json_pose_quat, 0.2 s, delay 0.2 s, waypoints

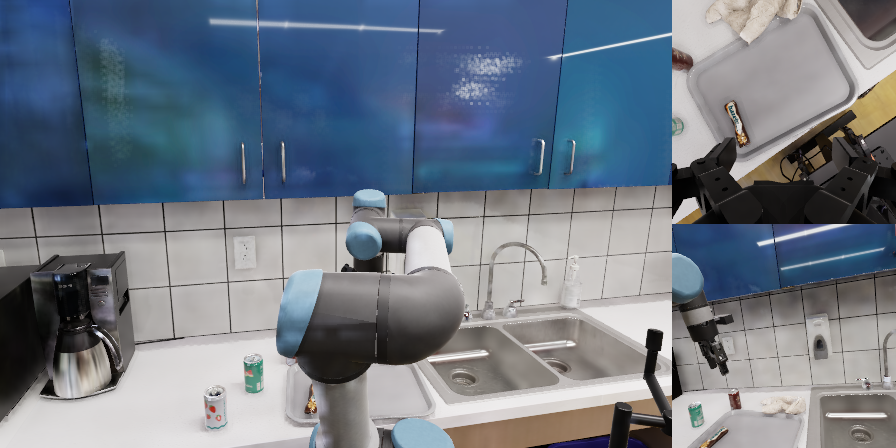R 377 1 322, 20 -6 -98, -58 -81 -7, 85. Camera -686 313 784, 95 -20 -22, -21 -98 0
{"arm": {"position": [0.377, 0.001, 0.322], "rotation": [0.002, -0.945, 0.308, -0.105], "gripper": 0.085}}

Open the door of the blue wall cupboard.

{"arm": {"position": [0.446, 0.038, 0.412], "rotation": [0.003, -0.918, 0.183, -0.352]}}
